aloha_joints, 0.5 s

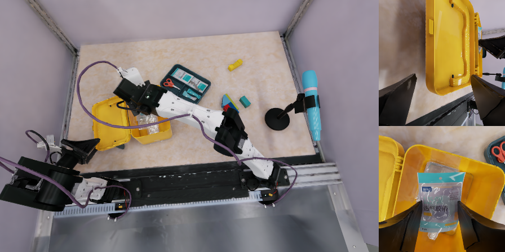R joints 60 136 132 -50 23 28, 329 167 135, 60 29 -75, 42 -91 -2, 59. L joints 71 85 34 -59 73 43, 184 375 95, 87 -40 -29, 9 -46 89, 89. Camera -36 -3 840, 34 -1 -94, -8 -100 -2
[1.238, 1.488, 0.601, -1.031, 1.271, 0.754, 0.97, 1.053, 2.374, 2.308, -0.873, 0.403, 0.484, 0.64]

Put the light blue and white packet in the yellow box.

[1.238, 1.488, 0.601, -1.031, 1.271, 0.754, 0.98, 1.050, 2.443, 2.212, -0.764, 0.405, 0.492, 0.81]
